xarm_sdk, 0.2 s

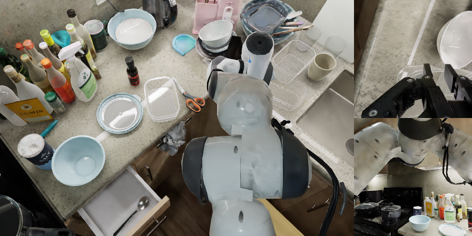R 458 -634 132, 16 -42 -89, 36 -82 45, 25. Camera 173 30 1000, 34 -32 -88, -68 -73 0
arm.set_servo_cartesian([458.0, -634.4, 132.0, 153.4, 1.0, 23.2])
arm.set_gripper_position(238)

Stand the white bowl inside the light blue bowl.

arm.set_servo_cartesian([479.8, -648.5, 122.8, 152.1, 0.2, 22.1])
arm.set_gripper_position(231)
